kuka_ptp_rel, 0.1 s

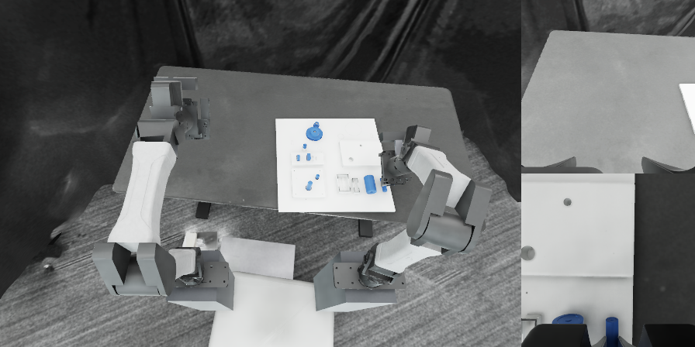R joints -19 91 52 -31 -7 -20, 281 -341 25, 35 0 -94, 3 -100 1, 11. L joints 0 73 72 -41 0 1, 342 248 229, 75 -1 -66, -2 -100 -1, 74. Camera -131 50 871, 47 1 -88, 1 -100 -1

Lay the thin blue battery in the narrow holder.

R: PTP_REL {A1 0.09, A2 -2.64, A3 -0.38, A4 -0.28, A5 0.00, A6 0.10}
R: GRIP(0.0)
L: GRIP(74.0)
